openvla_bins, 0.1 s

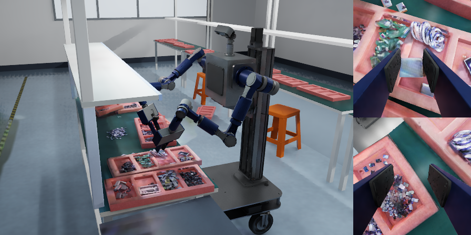R -119 92 1967, 42 90 15, -36 31 -88, 50. L -89 170 1734, -37 62 69, 76 -23 61, 31. Camera 857, 0 -94 -34

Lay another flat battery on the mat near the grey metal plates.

131 128 129 129 125 128 149 125 127 131 128 128 128 36
